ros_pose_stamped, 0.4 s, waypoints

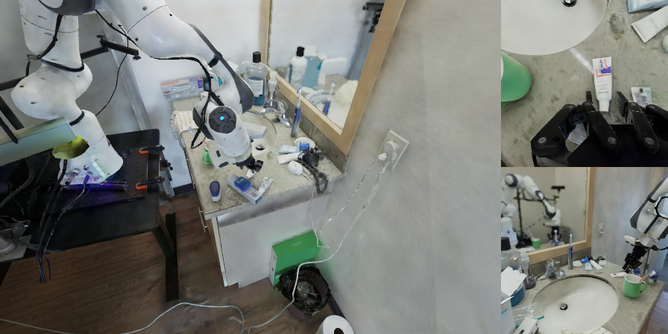R 540 -196 46, 28 37 -88, 78 -62 -2, 42. Camera 378 -809 658, 20 70 -69, 96 -26 1
pose: {position: {x: 0.5405, y: -0.1961, z: 0.0461}, orientation: {x: -0.875, y: -0.421, z: -0.213, w: 0.111}}
gripper: {position: 0.0415}

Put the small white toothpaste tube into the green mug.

pose: {position: {x: 0.5487, y: -0.1973, z: 0.0232}, orientation: {x: -0.870, y: -0.431, z: -0.216, w: 0.107}}
gripper: {position: 0.0419}
